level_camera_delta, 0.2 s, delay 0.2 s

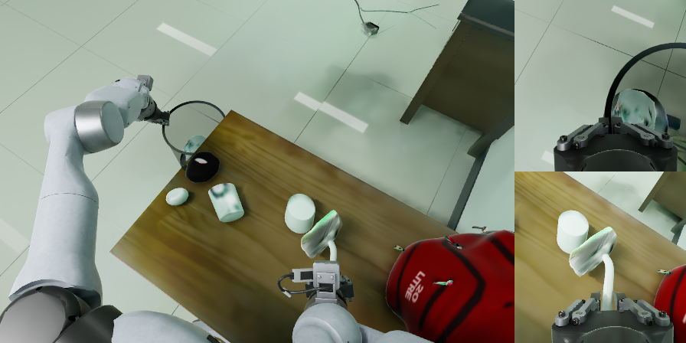R 166 802 158, 24 84 49, 97 -25 -5, 19. L -327 1053 738, 12 94 32, 99 -7 -16, 5. Camera 980, 0 89 46, 100 0 0

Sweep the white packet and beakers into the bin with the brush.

R498528500499501499481 L500500500500500500495
